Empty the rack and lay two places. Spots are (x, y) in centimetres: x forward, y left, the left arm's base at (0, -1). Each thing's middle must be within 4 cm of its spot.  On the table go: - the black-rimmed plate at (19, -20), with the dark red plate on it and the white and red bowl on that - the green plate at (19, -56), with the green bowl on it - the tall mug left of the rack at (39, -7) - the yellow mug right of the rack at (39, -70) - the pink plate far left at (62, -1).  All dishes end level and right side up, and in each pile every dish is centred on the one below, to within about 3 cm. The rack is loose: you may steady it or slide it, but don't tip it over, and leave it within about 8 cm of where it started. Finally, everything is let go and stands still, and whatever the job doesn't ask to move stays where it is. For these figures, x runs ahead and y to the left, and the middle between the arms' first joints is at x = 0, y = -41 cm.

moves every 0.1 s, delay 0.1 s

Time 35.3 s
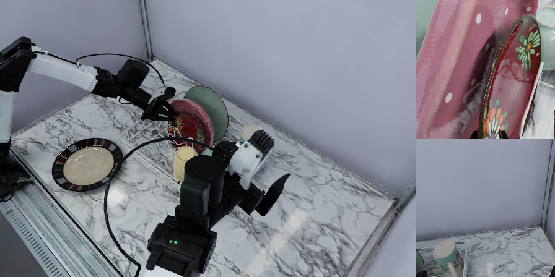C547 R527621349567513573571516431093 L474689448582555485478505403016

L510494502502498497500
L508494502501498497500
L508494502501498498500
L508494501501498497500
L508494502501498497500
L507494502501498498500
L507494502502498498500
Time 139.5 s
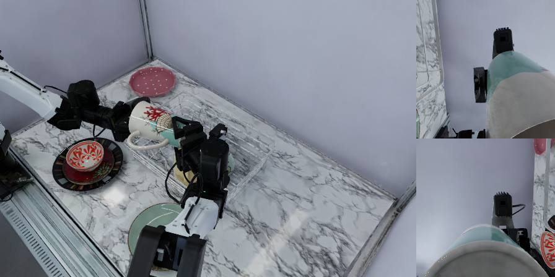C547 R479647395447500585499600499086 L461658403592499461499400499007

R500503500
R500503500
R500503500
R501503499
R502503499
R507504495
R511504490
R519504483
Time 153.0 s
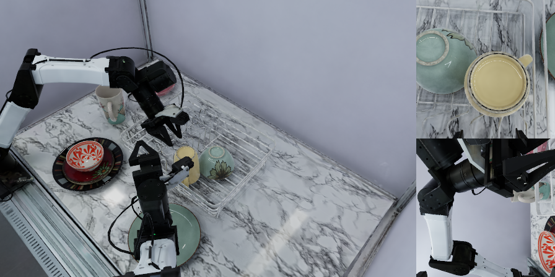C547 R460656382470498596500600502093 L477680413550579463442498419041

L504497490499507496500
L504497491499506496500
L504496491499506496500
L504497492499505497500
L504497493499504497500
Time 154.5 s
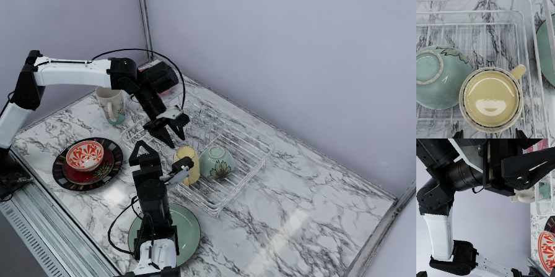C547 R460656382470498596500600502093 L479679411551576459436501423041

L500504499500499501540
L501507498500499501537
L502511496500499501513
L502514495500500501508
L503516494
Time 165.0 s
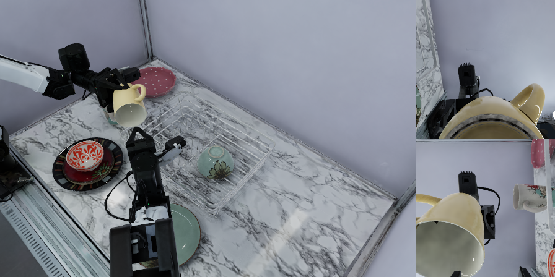C547 R454656399471498596500600502043 L448646421584499445498400499069

R494497507 L501503501
R493499512 L501502500
R492503516497499499500 L501503500
R495508513496499499500 L501502500
R496511512495500499500 L501502500
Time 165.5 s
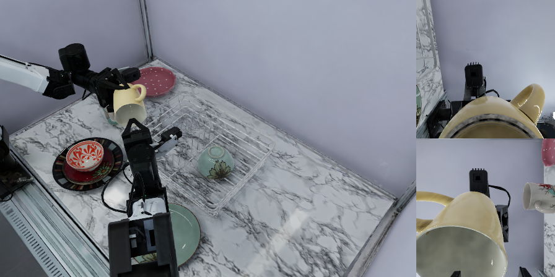C547 R451652404469494595499600506043 L448646421584499445499400499069

R497511511495500499500
R496508512496500499500
R497508511496500499500
R498509509496500499500
R498509508496500499500
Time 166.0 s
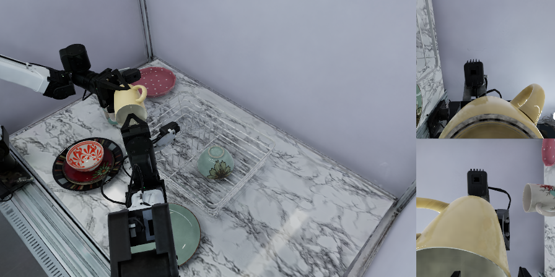C547 R450652408469495595499600505043 L448647421584500445499400499069

R498508509497500499500
R497508508497500499500
R498508506497500499500
R499508503496500499500
R500508501496501499500
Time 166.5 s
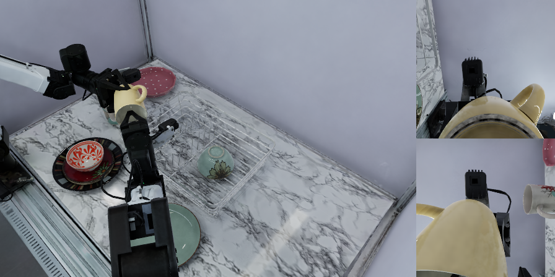C547 R449652411468495595499600505043 L448647421584500445499400499069

R501508500497501499500
R501507500497501499500
R501507500497500499500
R501507500497500499500
R501505500
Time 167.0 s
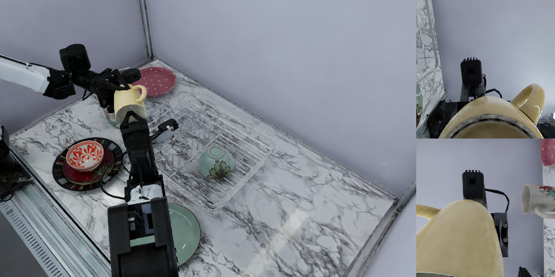C547 R449653411469497595499600503043 L448647421584500445499400499069

R501503500
hold
hold
hold
hold
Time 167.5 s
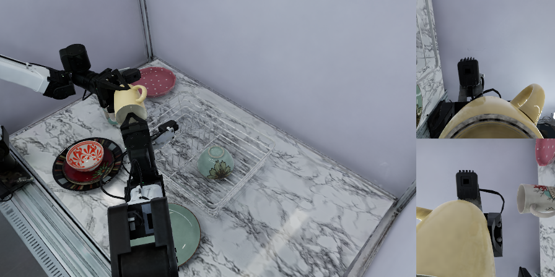C547 R449655411469499595500600501043 L448647421584500445499400499069

R501499500501500500460
R500499500501500500460
R500499499500500500475
R500496499502500500495
R500496499502500500495
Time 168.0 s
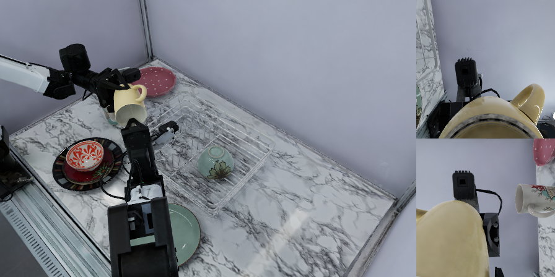C547 R449655411469500595500600500006 L448647421584499445499400499069

R500496499502500500495
R500497499
R500496499
R500497499
R500497499
R500497499
R500497499
R500497499
R500497500
R500497500
R500497500
R500497500
R500497500
R500497500
R500497500 L500500500499500501525
R500497500 L500500500499500500525
R500497500 L500500500499500501524
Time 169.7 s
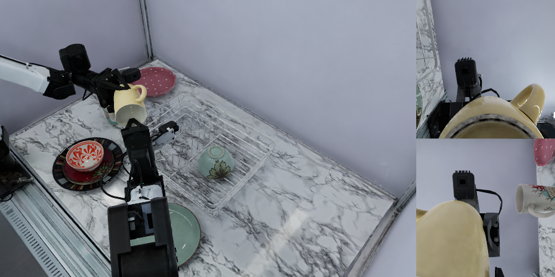C547 R449655411469500595500600500006 L448647421584499445498400499069

hold
hold
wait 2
L499500502
L498500502
L494500508
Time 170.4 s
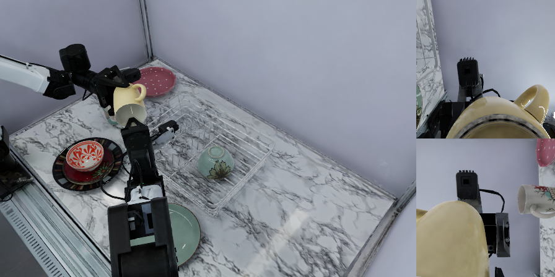C547 R449655411469498595500600502006 L448647421584500445499400499092

L489500514
L482500524
L475500528
R502501499498500500495 L473501525
R503501498 L473501519
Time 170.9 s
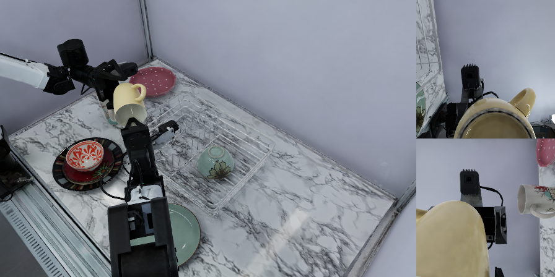C547 R449655411469498595500600502006 L445647429585500447499400499092

R511504494494501498495 L482504507502503501500
R517506489491502497495 L490507500503503501500
R529506481487503495495 L503509492507503501500
R539501475485504493495 L513510490511502501500
R537496475487503493495 L517508490512501500500
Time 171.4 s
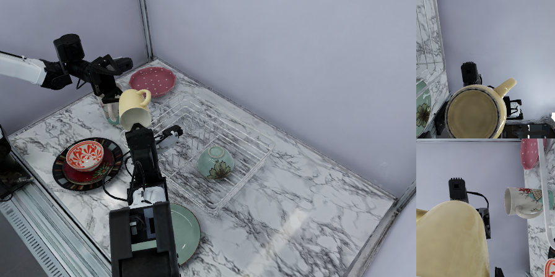C547 R453658409472508596502600492006 L441647434585501447499400497092

R536496474487503492495 L525510488515500500500
R533503472485501491495 L530518490517499502500
R535511470481501490495 L535523492518498503500
R538511468481501490495 L535524493520497504500
R538507467481501491495 L533525493520497504500
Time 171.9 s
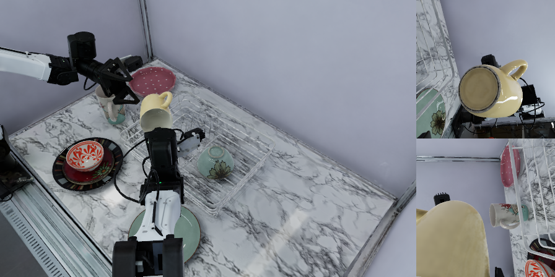C547 R467654402479521595508598480006 L449646430584508446497402481092

R537501467483500492495 L532525493521497504500
R523496476488499494495 L523522496516498504500
R522491477490498494495 L522524497516498504500
R523489475490498494495 L522524497517498504500
R530487471488498494495 L527523495520499504500
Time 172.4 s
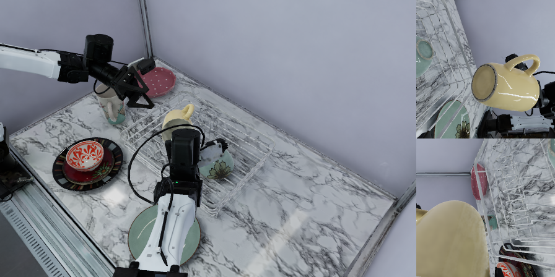C547 R482658392487541590514591461006 L460650427584521451500407462092

R526486476491499495495 L521520494516500503500
R524486475490498495495 L520521495516500503500
R522490473489497495495 L520523497517500504500
R527491469486497495495 L525523496519500503500
R521492474489498496495 L519520494516501503500
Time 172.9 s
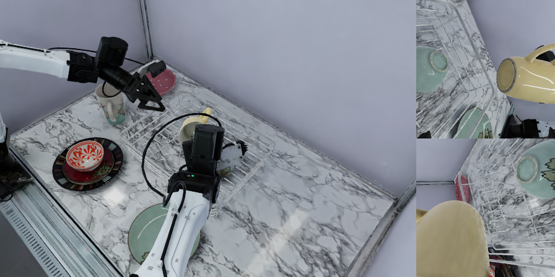C547 R494655385492552585518585450006 L468655425584531456503416446092

R522493472488498496495 L517523494516501504500
R520497471487496497495 L518524496517501504500
R527498467484497497495 L524524496520501503500
R521499474487497498495 L518522495516501503500
R520506474484497499495 L517525495517502504500
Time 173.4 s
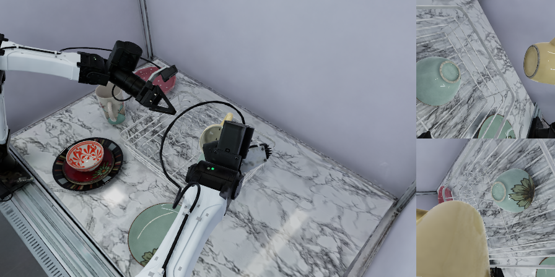C547 R509651376500563578522576438006 L477659422583542462504428430092

R518513472481496500495 L518525496518502504500
R522513470480496500495 L522524497520502503500
R529516468478497500495 L524529494522503504500
R528519466476497500495 L523534493524503505500
R519520470477496501495 L520531495522503504500
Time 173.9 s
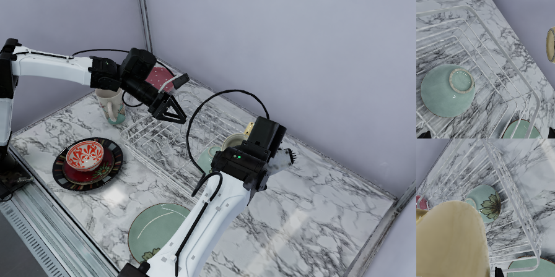C547 R522653368504576565524563426006 L485665420581551470505444417092

R516527469474496502495 L520534496524503504500
R515533468472496502495 L522536496526503505500
R510527472477497503495 L518528498521502503500
R508534473475497503495 L519533496522503504500
R506537474474497503495 L518536497524503505500
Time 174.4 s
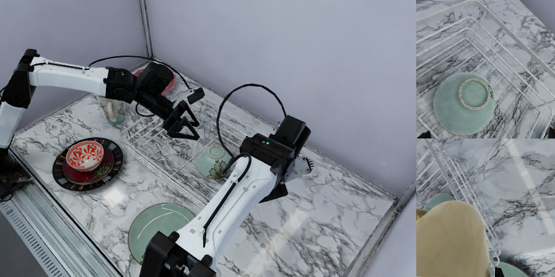C547 R532662363505589545526543413006 L493674417578560481503466406092

R502530478478497503495 L517529500521502503500
R500536480477497504495 L515531498520502504500
R496539480476497505495 L511531498519502504500
R495535482477497505495 L512524500517502503500
R493539483477498505495 L510522500514502502500
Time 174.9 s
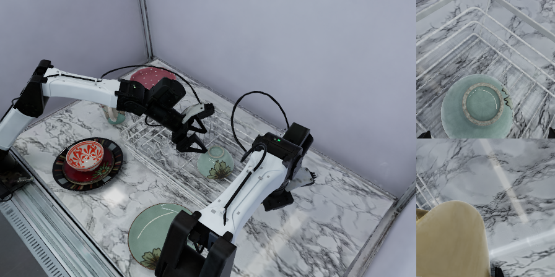C547 R537675360505597526527523407006 L499683415576565492501487401092

R489536485479497505495 L506519500511501503500
R487531485482497504495 L505515501509501502500
R487528485484498505495 L504511500507501501500
R488525484486499504495 L502510499505501501500
R488524483487499505495 L502510498504501501500
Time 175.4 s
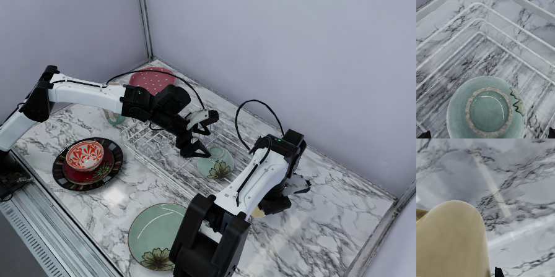C547 R537685361503599513529511405006 L501686416575566498501496400092

R487524482488499505495 L502510498503501501500
R486519482489499506495 L502510498503501501500
R486517481489500505495 L502509497503501501500
R486516482490500505495 L501509497
R486518482490500506495 L501505498
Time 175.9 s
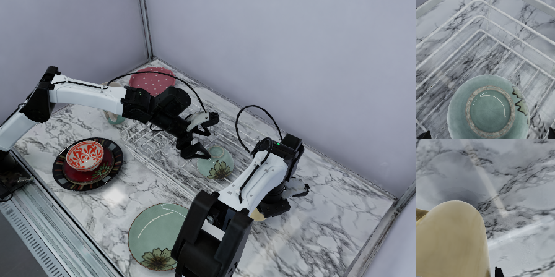C547 R538691361504599510530508405006 L501688415574567499500499400092

R485518481490500506495
R485516482490500506495 L501498502
R485516481490500506495 L501498502
R485513482490500506495 L501498501
R485511481490500506495 L501498501
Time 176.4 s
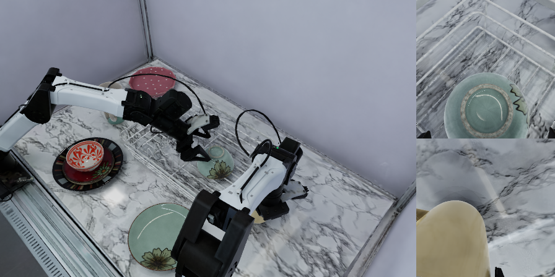C547 R538694361505599510530508405006 L501689415574567500499500400092

R485510481490500506495 L501498501
R485510481489500506495 L501498501
R485510480489500506495 L501498501
R485508481490500506495
R487506482491500506495
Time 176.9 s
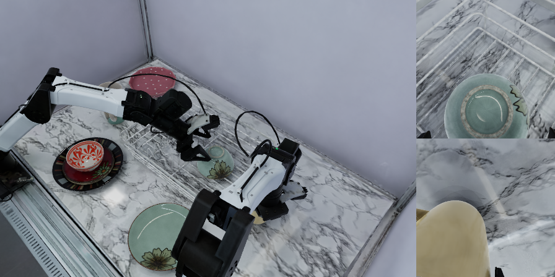C547 R538695361505599510530508405006 L501689415574567500499500400092

R490503484493500505495
R493501488495500503495
R496500493497500502495
R498500496
R499499498
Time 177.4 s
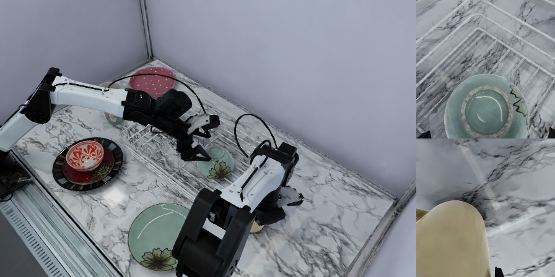C547 R534696357500600502530502405006 L502689415574567500499500400092

hold
hold
hold
R501499501500500500537 L500499500499500500482
R501499501500500500537 L500499500499500500482
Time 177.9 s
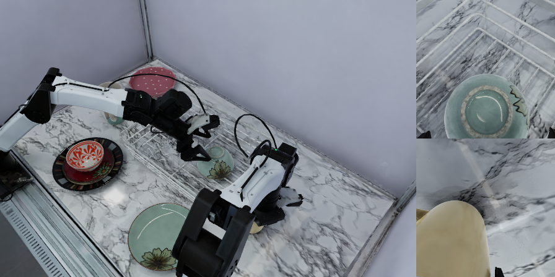C547 R534696357500600502530502405010 L502689415574567500499500400090

R501499501500500500528 L500499500499500500488
hold
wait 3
R501495501 L501502500
R501490500 L502504501
R500484500 L507507501
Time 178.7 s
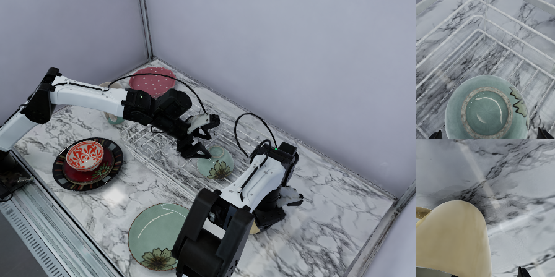C547 R534695357500600502530502405042 L502688415575566500499500400075

R499482498 L509511501
R499482497 L510515501
R498485496 L505518501500500504500
R498488496 L502518501500500505500
R498490496 L500518501500500505500
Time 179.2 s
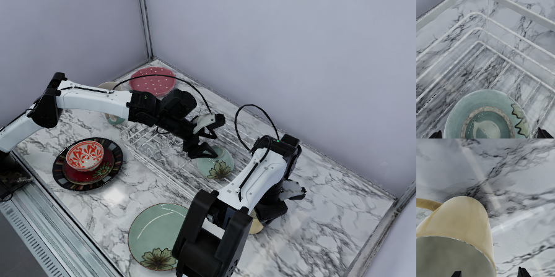C547 R535690357500600503530502405042 L507688415577564500499500400075

R499490497 L500518501500500504500
R499491498 L500519501500500504500
R500493498 L499520501500500504500
R500496498 L498519501500500504500
R500498498 L497516501500500504500
